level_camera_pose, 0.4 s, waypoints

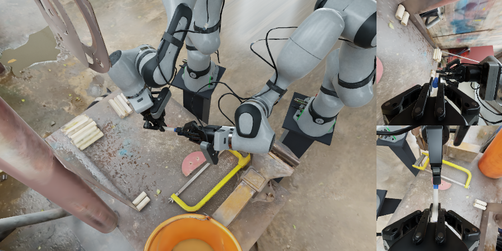R -103 910 557, 38 91 -16, -37 -1 -93, 18. L -32 891 526, -89 34 32, -32 -94 11, 18. Camera 1100, 0 85 53, 100 0 0
R474727389538591484463499407018 L492723382411534532468406511018

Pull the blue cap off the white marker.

R476728389538591486465500406000 L492724382412534533468406512000
